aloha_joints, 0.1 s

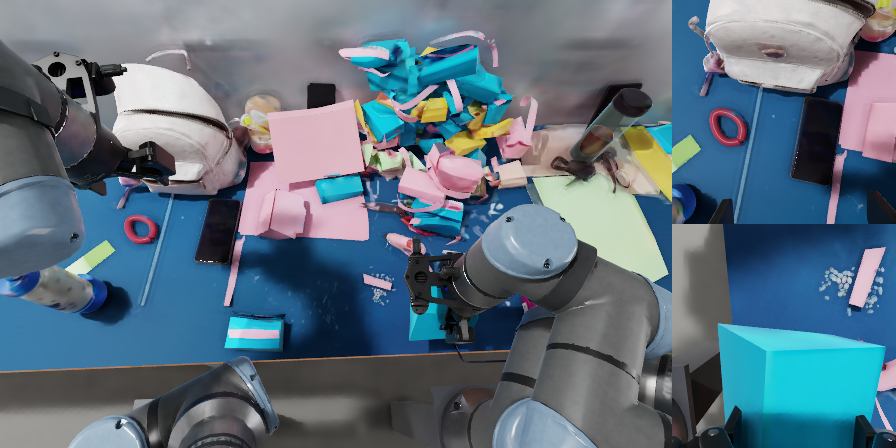R joints -33 -43 -148 -80 90 -29, 206 -207 115, 0 0 -100, 100 -8 0, 67. L joints -65 -59 -123 -74 86 15, 370 285 283, 26 4 -97, 15 -99 0, 88. Camera 69 5 743, 44 -4 -90, -4 -100 3
[-1.135, -1.030, -2.139, -1.290, 1.500, 0.267, 1.00, -0.569, -0.743, -2.575, -1.397, 1.569, -0.502, 0.77]

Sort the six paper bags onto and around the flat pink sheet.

[-1.135, -1.030, -2.139, -1.290, 1.500, 0.267, 1.00, -0.466, -0.899, -2.677, -1.139, 1.576, -0.458, 0.77]
